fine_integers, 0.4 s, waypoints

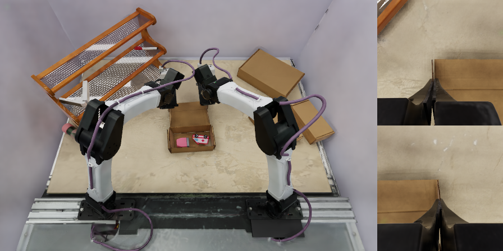R 449 -77 70, 60 -1 -80, 9 -99 8, 0. L 432 97 68, 60 6 -80, 9 -100 -1, 1. Camera -114 13 861, 48 -1 -88, 0 -100 1
44926,-7680,6950,29297,1790,9767,18,43172,9679,6801,-29362,-1223,-9856,67

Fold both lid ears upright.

44941,-7711,7074,29267,1780,9774,1203,43169,9778,6801,-29321,-1172,-9700,1195
